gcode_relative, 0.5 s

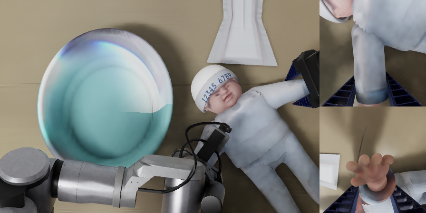R 417 -313 76, -4 21 -98, -97 -26 -1, 54. L 260 -75 63, 29 -27 -92, -64 -77 2, 53. Camera 181 30 1032, 23 -2 -97, -7 -100 0

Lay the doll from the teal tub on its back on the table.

T1 G91 G1 X1.0 Y-2.3 Z-14.1 A3.8 B-2.9 C1.0 S14.7
T2 G91 G1 X-1.0 Y1.2 Z-9.2 A-1.2 B-2.6 C-0.1 S12.6
